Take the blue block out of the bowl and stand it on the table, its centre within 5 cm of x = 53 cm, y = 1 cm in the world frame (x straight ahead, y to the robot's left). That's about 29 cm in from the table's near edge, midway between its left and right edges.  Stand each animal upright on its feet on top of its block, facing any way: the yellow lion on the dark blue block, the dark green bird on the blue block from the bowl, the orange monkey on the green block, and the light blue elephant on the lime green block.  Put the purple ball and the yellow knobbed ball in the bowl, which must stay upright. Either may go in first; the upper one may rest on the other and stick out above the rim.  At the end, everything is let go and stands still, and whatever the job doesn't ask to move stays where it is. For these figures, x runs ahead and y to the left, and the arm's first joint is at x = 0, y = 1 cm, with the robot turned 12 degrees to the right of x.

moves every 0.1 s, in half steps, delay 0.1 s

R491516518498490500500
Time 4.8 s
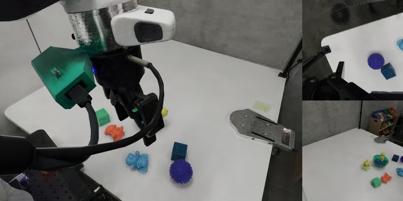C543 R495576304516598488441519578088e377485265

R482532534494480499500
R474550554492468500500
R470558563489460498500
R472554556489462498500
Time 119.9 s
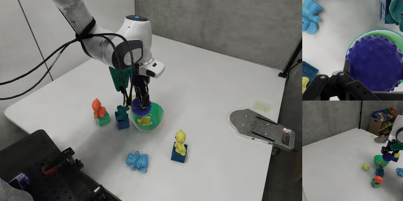C543 R491642390500600499470501595072e437494328

R503550526502514502490
R503540526502510502490
R501534526502506500490
R501530524
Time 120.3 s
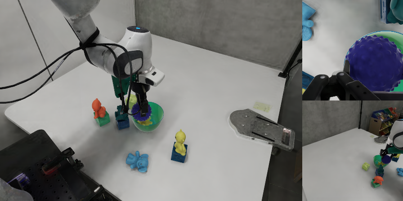C543 R491650391500600499475501597072e440499333

R498530523e514524520
R500528522e514524518
R500528520
R504528520
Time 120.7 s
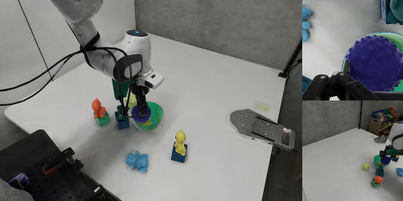C543 R491653391500600499477501597072e441501334

R505524517
R505518517
R505514517
R503510518
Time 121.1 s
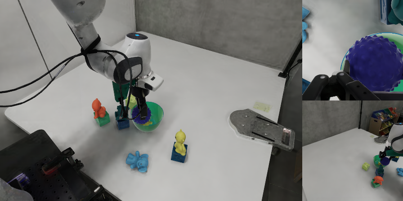C543 R491655392501600499477501597072e441502336

R503508516
R503508514
R502506510
R501504506
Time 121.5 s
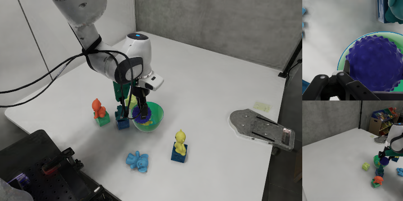C543 R491656393500600500477500597072e442503336

hold
hold
hold
R497500496
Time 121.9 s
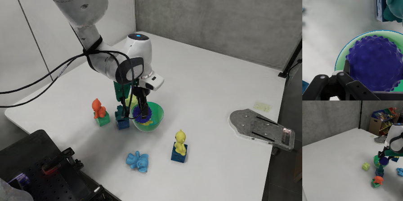C543 R491656394500600500477500597072e443504336

R497500496
R497500496
R497500496
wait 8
R498498498500500502516
R498498498500500502515
R500480498500500502515
R500464500500500500510
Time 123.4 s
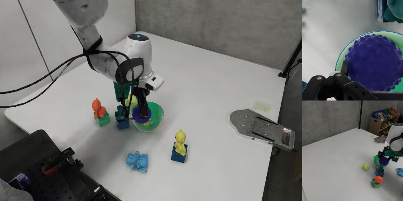C543 R491656394500600500477500597082e443503336

R500428498500502502500
R499396496501504506500
R503402465503512514500
R506420436506518521500
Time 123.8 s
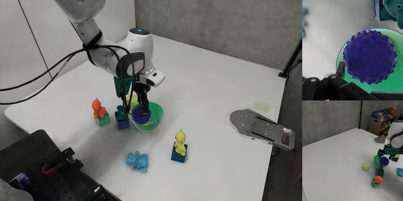C543 R492650394498600500478500598087e442501333

R507448419507518525500
R506478407507518527500
R504496407508518529500
R502506416507518527500
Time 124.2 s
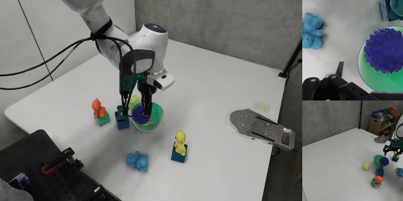C543 R494644382487599503491496600087e444495325

R500514418507518527500
R501518422506518529500
R502522428505518527500
R505532430505518527500
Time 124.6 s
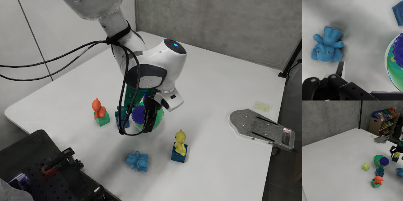C543 R495647368473596506504495600087e449495319

R505542430506518529500
R506544436504518530500
R509550441504518530500
R511552451503516528500
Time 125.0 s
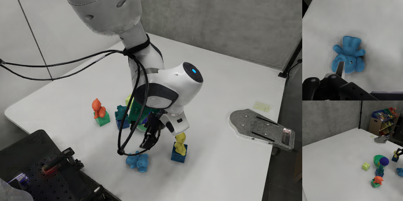C543 R494652355460591510516496599087e456498315

R512550459503514524500
R514538477503508516500
R510536488503506514500
R506532497502506512500
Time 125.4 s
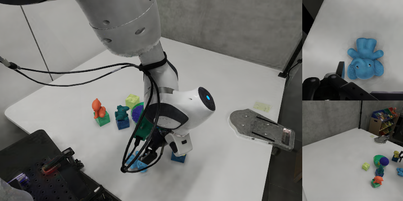C543 R493659348450586513524499597087e463504313

R504530499502506512500
R506528497502506510500
R507524496502504508500
R508522500503502506500
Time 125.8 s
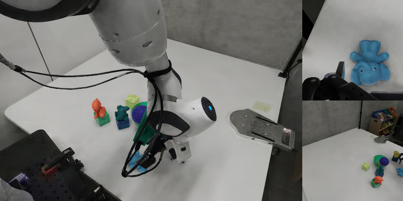C543 R491663347446583515527501596087e466508314

R509520502
R507518507
R505518507
R506516509
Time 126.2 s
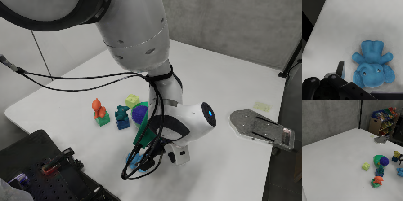C543 R490665346444582515528502596087e468510314

R510512508
R512508510
R514506509
R514506509
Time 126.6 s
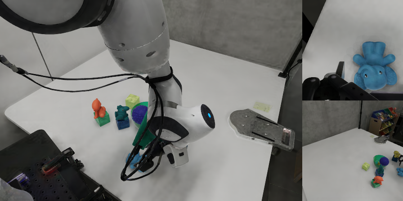C543 R489666346444581515529502596087e468511314

R514506509
R511506506
R509506502
R504504501
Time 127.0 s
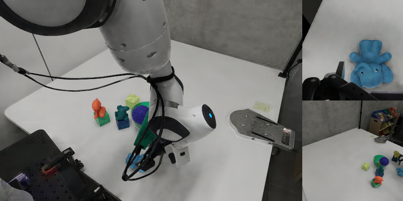C543 R491666347444581516528500596087e468511314

hold
hold
hold
hold
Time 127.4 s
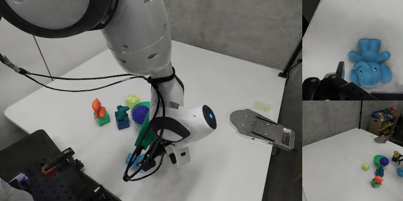C543 R491667348444581517528500596087e469512315

hold
hold
hold
hold
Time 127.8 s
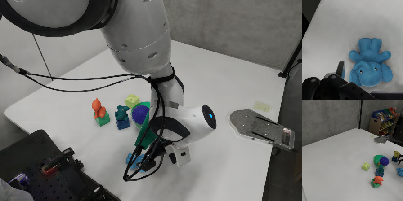C543 R491667348445582516528500596087e469512315

hold
R490512500
R482526502
R472540503
R469548506
R467548507500502498500
R473538507
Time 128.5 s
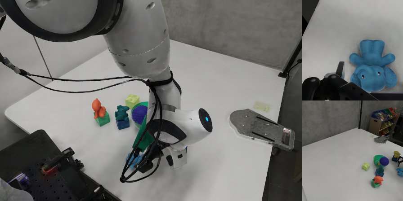C543 R488671348444581516528500596087e470514316

R477530507
R481524506
R483520505
R483520505
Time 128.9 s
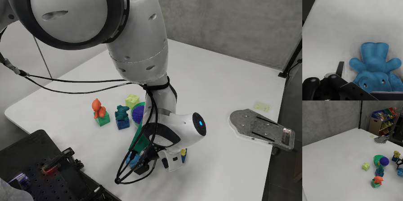C543 R486676348444581516529501596087e471517318

R483518505
R483518505
R483518505
R485514505
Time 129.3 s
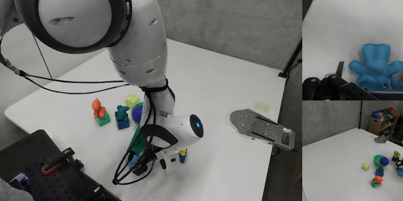C543 R484678349444581516529501596087e471518318

R489510504
R491506504
R493504504
R493504504
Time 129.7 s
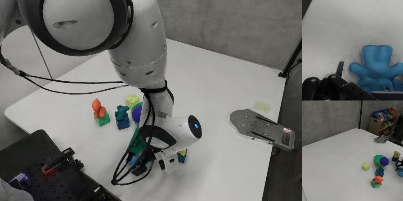C543 R483679349444581516529501596087e472519319

R493504504
R492502502
R494500501
hold
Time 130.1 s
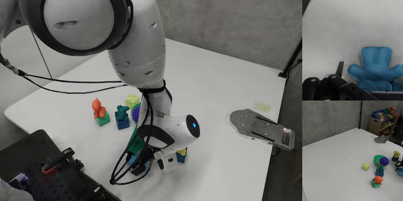C543 R483679350445582516529500596087e472519319

hold
hold
R502498498
R502498500
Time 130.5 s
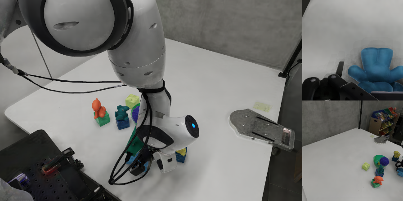C543 R482680350445582516529500596087e472519319

hold
hold
hold
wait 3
R500498498498500500460
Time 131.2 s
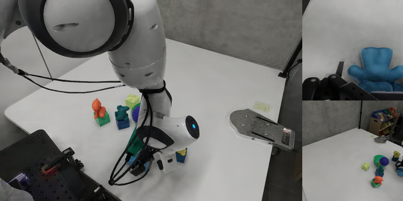C543 R482680350445582517529500596087e472519318

R500498498498500500460
R500498498498500500460
R500498498498500500460
R500500498498500500460
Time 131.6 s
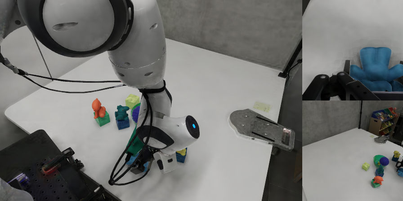C543 R483679350445582517529500596072e472519318

R500500498498500500460
R500500498498500500460
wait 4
R500480498
R500458498
R499420504492500489490
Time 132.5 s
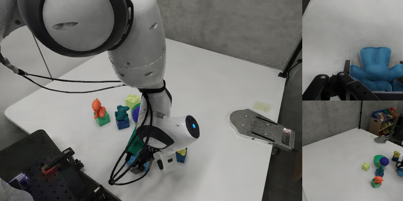C543 R483679350445582517529500596072e471518318

R498388511483502477490
R494364530475502466490
R489352547471504457490
R483356569470504451490
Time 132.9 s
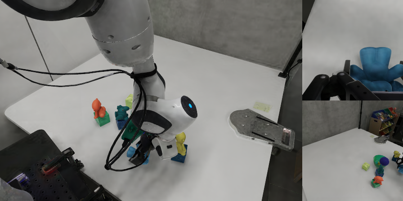C543 R484667353453588511531505595072e462507320

R481366579470506449490
R483384589472508449490
R486400596473510448490
R492424591479508453490
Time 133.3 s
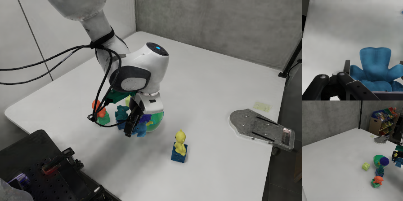C543 R482648367477597495534512593072e441493323

R497442586484508458490
R504456581484508462490
R512464583487508464490
R513470589485506464490
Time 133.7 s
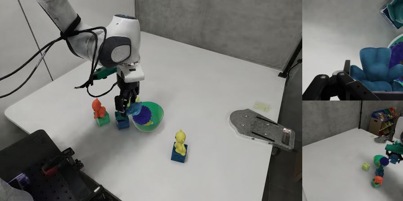C543 R479638381498599486540513591072e428489326

R512474591483506467490
R513484595481506467490
R514494601481506465490
R516500601481506465490
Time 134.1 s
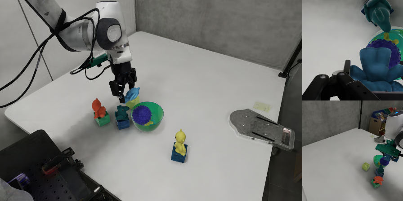C543 R478633393515597480545511588072e422491331

R517512605480504463490
R517518607482504463490
R519524606482504463490
R519536604482504461490
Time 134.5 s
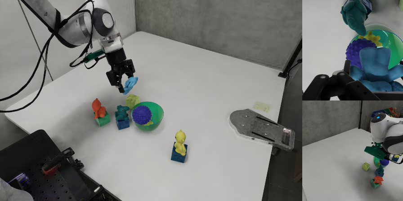C543 R477632407530591473550509586072e417498341

R518548602482504461490
R518556600482502461490
R518572590482502461490
R517578578484502462490
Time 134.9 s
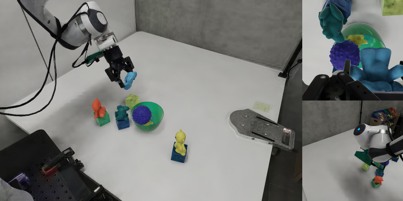C543 R476636420545583466553506584072e411511352

R517580566485500466490
R518560548489500476490
R517552535490498480490
R517544525493500483490
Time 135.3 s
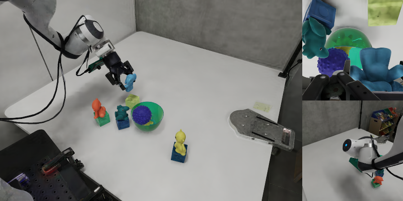C543 R477646427556573461555502584072e406526361

R514542520493500483490
R511540516493500485490
R509536513492498489490
R508534511492498491490
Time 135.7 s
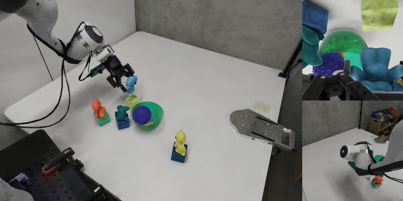C543 R478650429561568460556500583072e405533364

R508532509495498495490
R508532509495498495490
R507532507495498497490
R505530505495498497490
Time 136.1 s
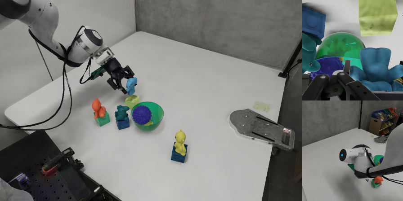C543 R478653429562567459555499583072e404537365

R505524505
R505520503
R505516503
R505514503
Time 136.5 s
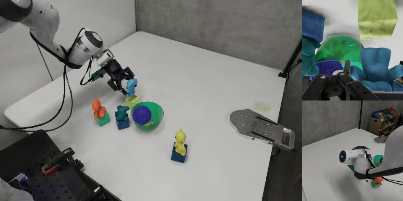C543 R478655430563566459555499583072e404539366

R505514503
R505514503
R505514503
R504512501
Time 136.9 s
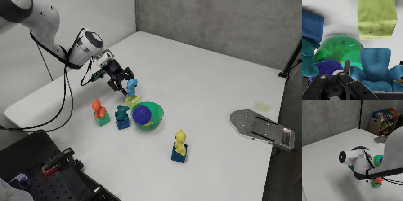C543 R478655430564565459555499583072e404540366

R504506501
hold
hold
hold
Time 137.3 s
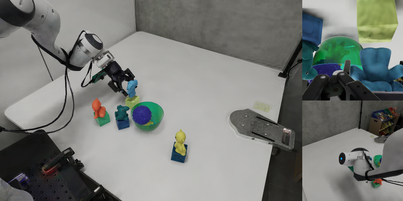C543 R479657430564564458555499584072e404542366

hold
hold
R496500499
R496500499
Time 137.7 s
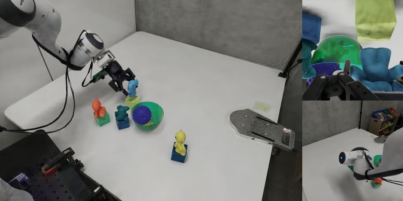C543 R479656430564564458555500584072e405542366

R494500499
R494500499
R496500499
R496500499
R496500499
R496500499
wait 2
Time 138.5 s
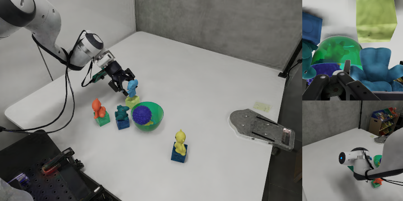C543 R479656430564565458554500584071e405542366

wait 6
R500510498
R500518498
R500520500
R502524500502500498490
R504528501
R505532503
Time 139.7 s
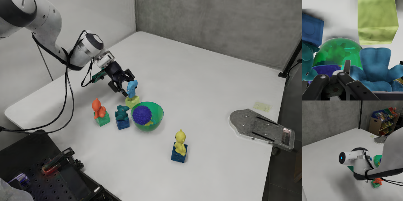C543 R478657430563565458555501584071e405542366

R505532505
R505532507
R506530511506500497490
R507526513506500497490
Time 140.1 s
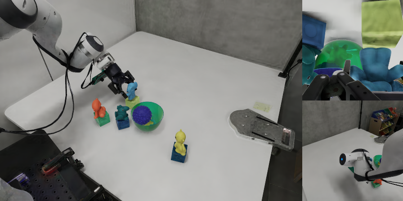C543 R478659429563565457555502584071e405543366

R507524515507500496490
R507522517507500496490
R505522517507500496490
R505522517507500496490
R505522517507500496490
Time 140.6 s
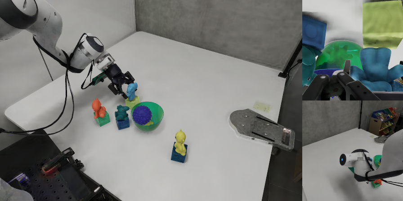C543 R478660428563565457555502584071e405544366

R507520513506500497490
R506514509
R505506507
R505500505
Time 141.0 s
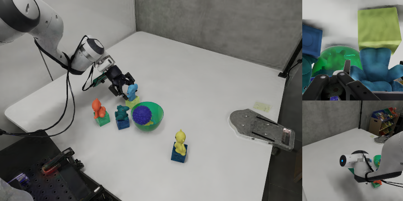C543 R478663430563565459555499584071e406546367

R503496504
R502496502
hold
hold
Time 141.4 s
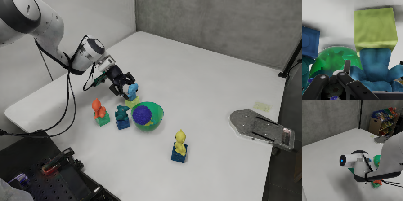C543 R479663431564565459555499584071e406547367

hold
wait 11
R499498496500500500516
R497498496500500500516
R487486505500500500516
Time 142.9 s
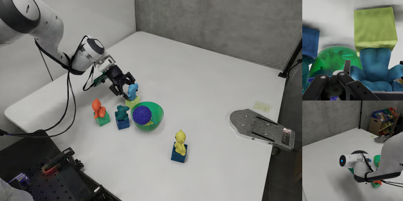C543 R479663431564565459555498584074e405547367

R474474515500500500510
R455452529
R438432539
R436414539
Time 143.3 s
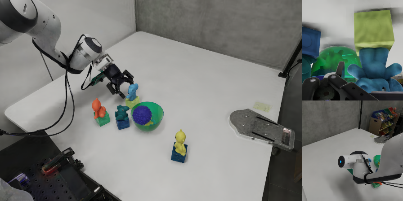C543 R476661433565565460554498584088e403546367

R443406534
R461414522
R478422511
R492446502
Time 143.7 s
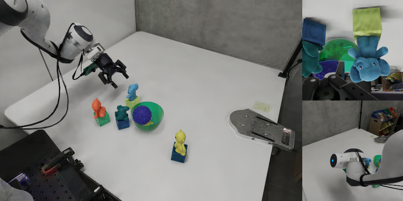C543 R467649438565565461554497584088e400542366

R497466496
R498482492
R498488492
R499490494
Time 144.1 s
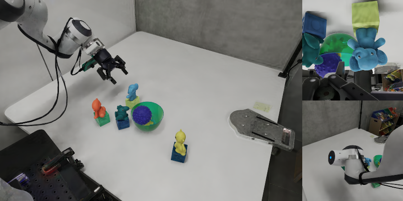C543 R467645439565565460554497584088e400539365

R497492496
R498494498
hold
hold
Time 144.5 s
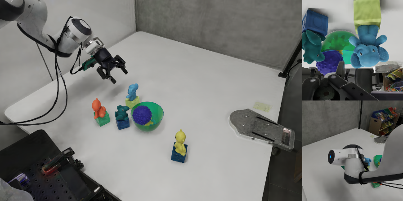C543 R467643438565564459554498584088e400539365

R498504498
R498506498
R500504498
hold
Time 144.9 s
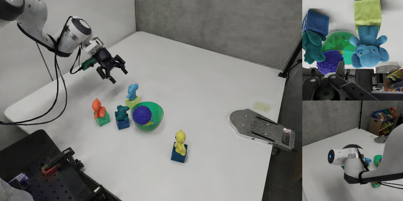C543 R466644438564565459555499584088e400539365

hold
hold
hold
hold
